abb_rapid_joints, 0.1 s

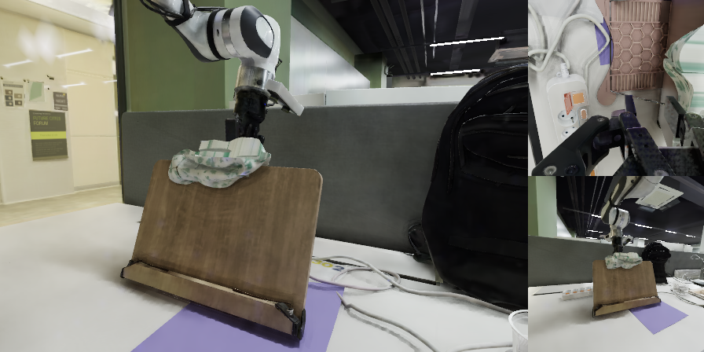R joints 9 46 -12 -61 10 90 -91, 681 35 244, -30 1 -96, -96 2 30, 34. Camera 87 -332 315, 88 45 -13, 46 -89 2
MoveAbsJ [9.3,46.4,-11.9,-61.0,10.4,89.6,-90.7], vmax, fine, tool0;
g_MoveTo 34.4;

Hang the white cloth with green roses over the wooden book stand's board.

! wait
